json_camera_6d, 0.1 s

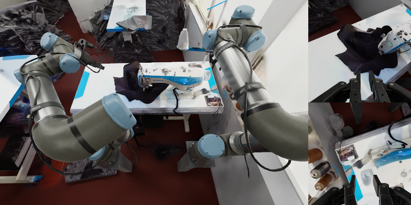R 376 -212 820, 2 52 86, -95 -24 17, 39. L -336 -224 866, 39 11 91, 83 39 -41, 20. Camera 928, -2 -52 -85
{"right": {"position": [0.376, -0.212, 0.820], "rotation": [-0.297, 0.821, -0.488, -0.955, -0.243, 0.171], "gripper": 0.039}, "left": {"position": [-0.336, -0.224, 0.866], "rotation": [0.397, -0.916, -0.059, 0.829, 0.386, -0.406], "gripper": 0.020}}

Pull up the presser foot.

{"right": {"position": [0.376, -0.212, 0.820], "rotation": [-0.298, 0.821, -0.487, -0.954, -0.244, 0.172], "gripper": 0.040}, "left": {"position": [-0.292, -0.222, 0.944], "rotation": [0.534, -0.814, -0.229, 0.621, 0.562, -0.547], "gripper": 0.021}}
